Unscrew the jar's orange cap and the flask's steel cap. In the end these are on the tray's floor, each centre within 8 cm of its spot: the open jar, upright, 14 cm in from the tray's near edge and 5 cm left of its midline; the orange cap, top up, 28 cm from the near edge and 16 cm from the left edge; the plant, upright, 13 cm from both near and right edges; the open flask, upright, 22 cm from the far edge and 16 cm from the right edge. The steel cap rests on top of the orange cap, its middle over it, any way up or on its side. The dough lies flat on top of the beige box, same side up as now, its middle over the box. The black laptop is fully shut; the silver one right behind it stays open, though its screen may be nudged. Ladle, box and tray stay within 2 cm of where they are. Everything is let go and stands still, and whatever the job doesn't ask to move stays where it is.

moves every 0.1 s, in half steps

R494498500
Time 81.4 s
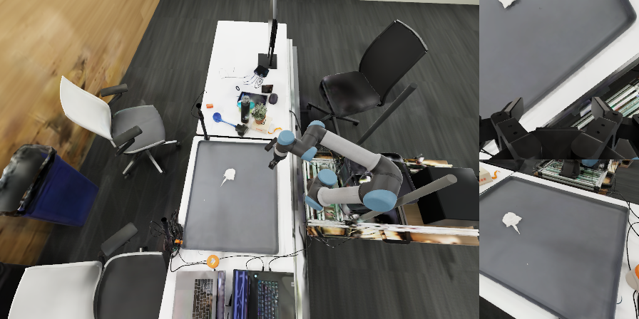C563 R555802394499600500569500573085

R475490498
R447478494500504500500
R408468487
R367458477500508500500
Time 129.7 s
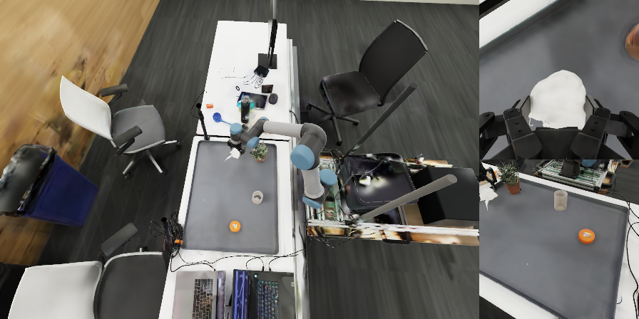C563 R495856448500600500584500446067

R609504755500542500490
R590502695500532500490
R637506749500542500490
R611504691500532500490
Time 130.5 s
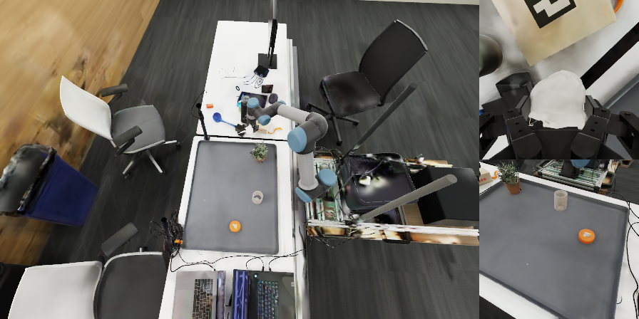C563 R523858499500600500564500423067

R657504667500534500490
R662504655500532500490
R645504633500528500490
R608502595500520500490
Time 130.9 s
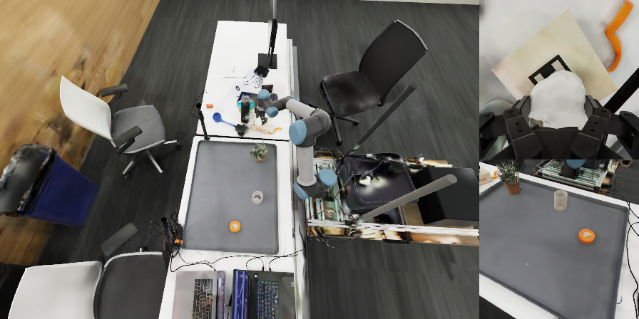C563 R541859517500600500553500415067

R569500560500512500490
R539498533500506500490
R519498518
R509496510
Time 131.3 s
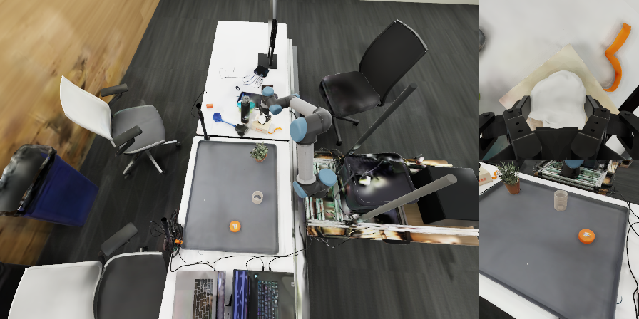C563 R547859522500600500550500413067

R504496506
R503496503
hold
hold
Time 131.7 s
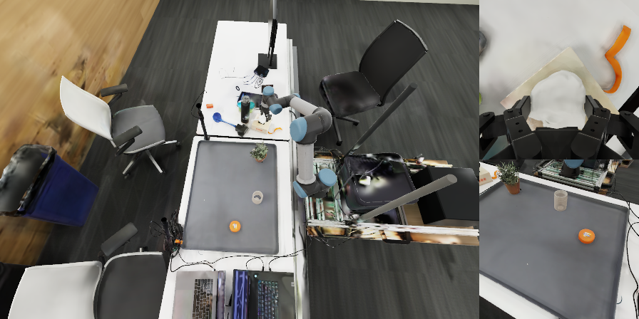C563 R548859523500600500550500413066

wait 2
R498508499
R498516499
R498522499
R498526499
R499522497500500500518
R499516497500500500518
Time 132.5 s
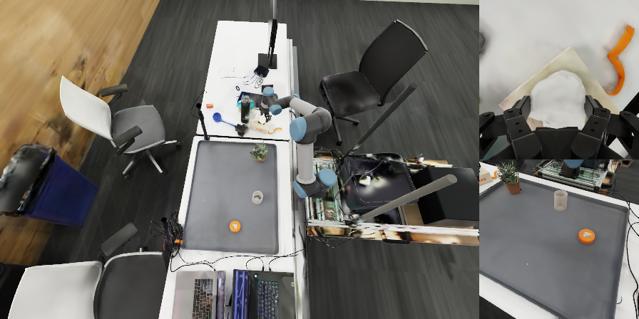C563 R548861523500600500550500413066

R499512497500500500518
R499508497500500500518
R499506497500500500517
R499506497
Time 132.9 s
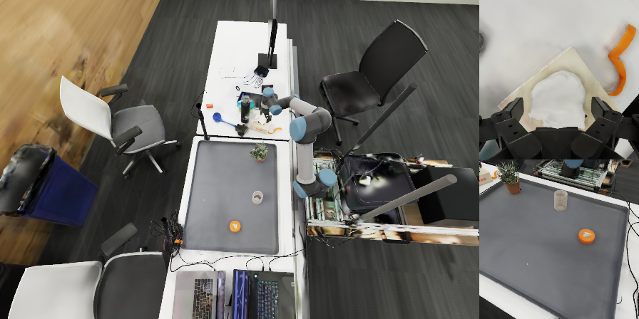C563 R548862523500600500550500413084

R499504497
hold
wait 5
R500484500
R500470500
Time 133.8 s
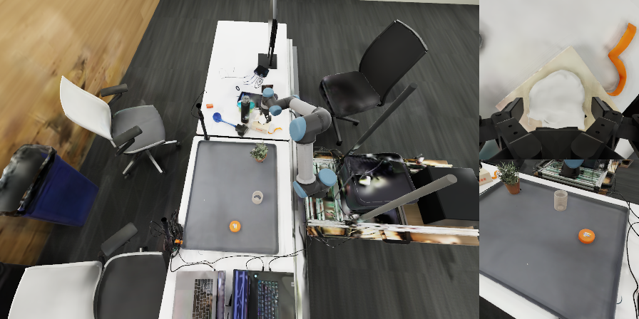C563 R548862523500600500550500413085

R500436500
R501404503
R484372507502504501500
R470350510502506501500
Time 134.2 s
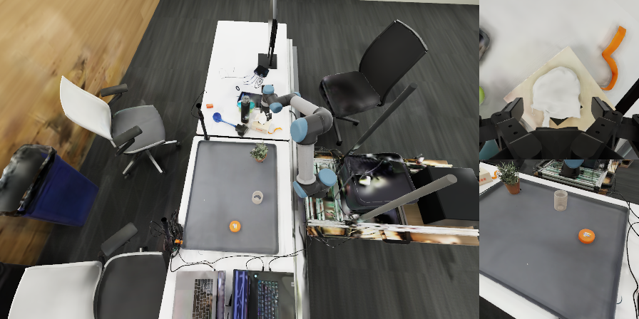C563 R547853523500600499549499413085

R443342518502512501500
R422340523502516501500
R432376518502514501500
R423378521502516501500
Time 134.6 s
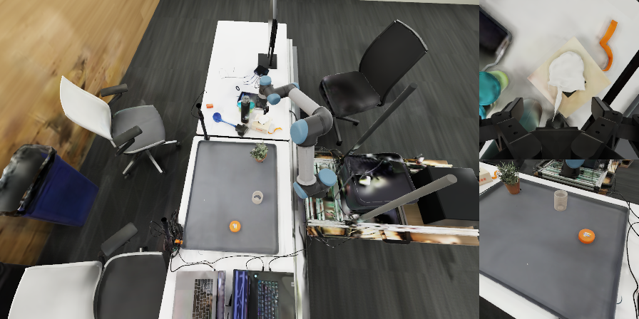C563 R540836525500600500544500410085

R416382522500516500500
R403374526500520500500
R394366528500520500500
R394368528500522500500
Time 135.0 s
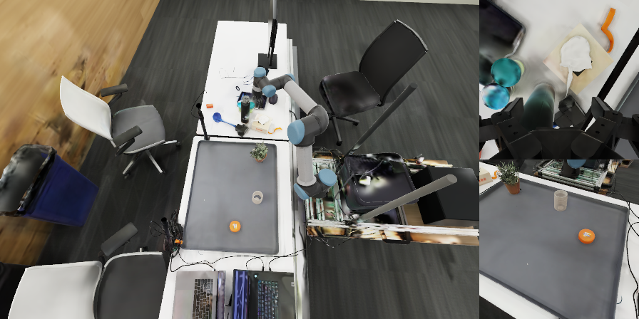C563 R529822528500600500537500407085

R399372526500520500500
R414392521500518500500
R431412517500514500500
R452440511500510500500
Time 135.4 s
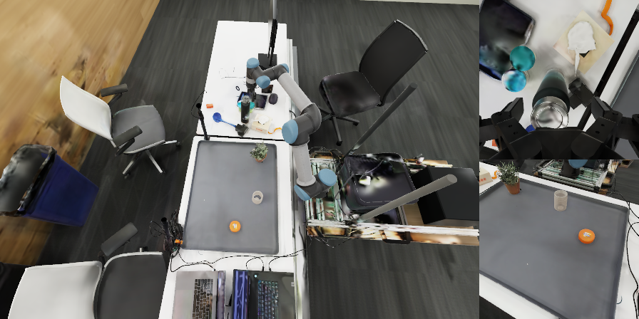C563 R518808531500600500530500405085

R471462508
R485480505
R493490501
R497494501
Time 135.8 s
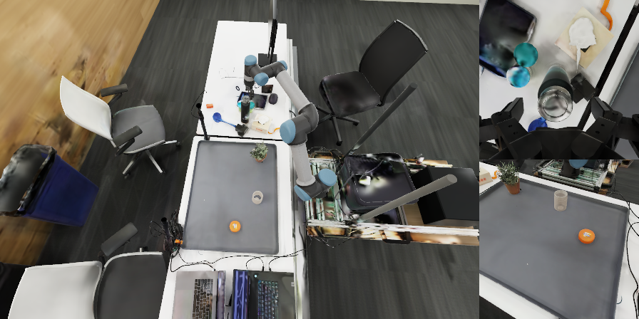C563 R515805532500600500528500404085

hold
hold
hold
hold
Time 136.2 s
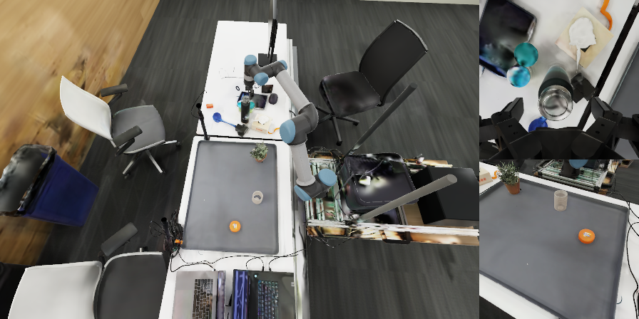C563 R515804532500600500528500404085

R488510504
R464528509
R452538511
R459534511
R471524508
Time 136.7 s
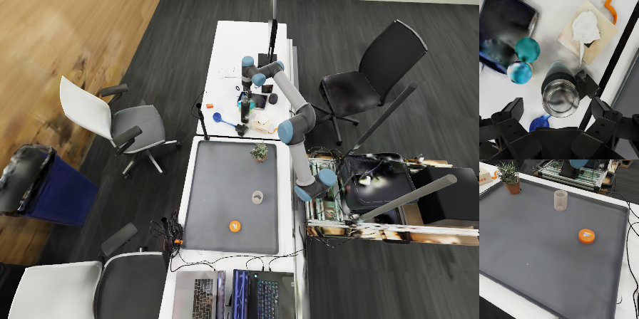C563 R511808533500600500528500404085

R483514504
R490508503
R495504502
hold
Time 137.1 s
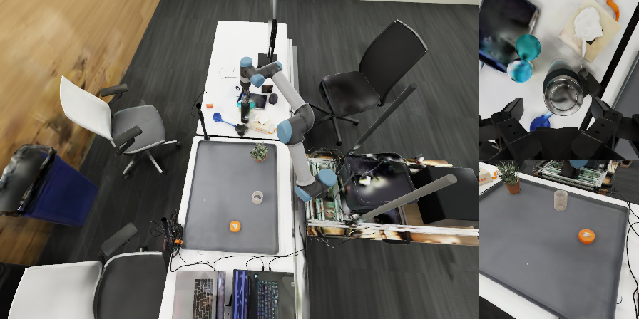C563 R509809533500600499528499404085

hold
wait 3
R504506495
R506514490
R508522486
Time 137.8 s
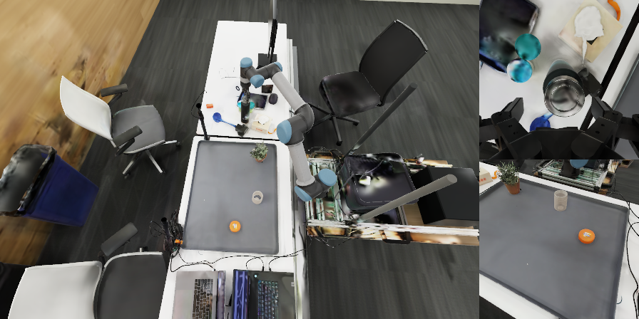C563 R509811533500600499528499404085

R509524484
R508524486
R506522490
R506518491
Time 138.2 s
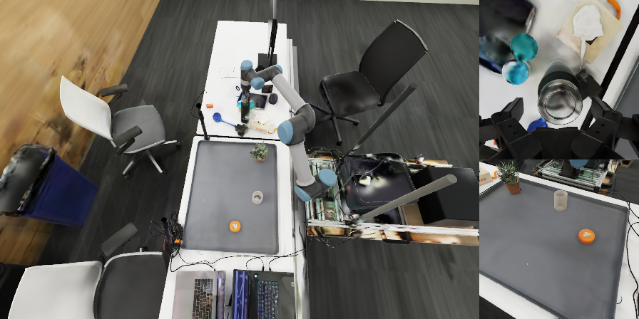C563 R510815532500600499528499404085

R504514495
R501506496
hold
R501496496502500501460
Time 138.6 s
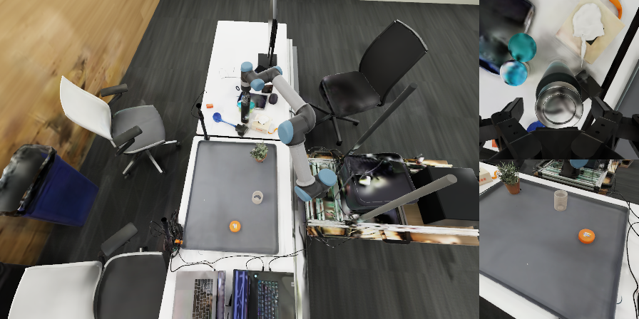C563 R510817532500600499528499404085

R501494496502500501460
R501492496502500501460
R501492496
R503492499500500500460
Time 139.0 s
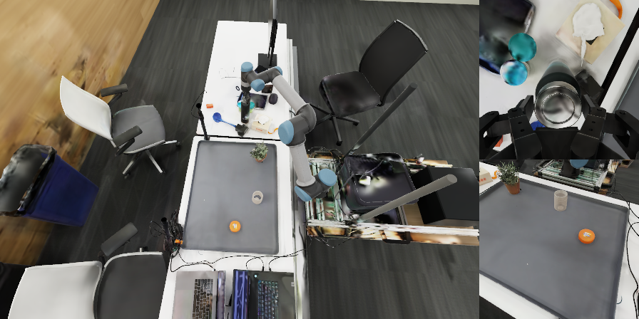C563 R510816531500600500528500404056

R503496499500500500460
R502498501500500500460
R500498500500500500460
R500498500500500500460
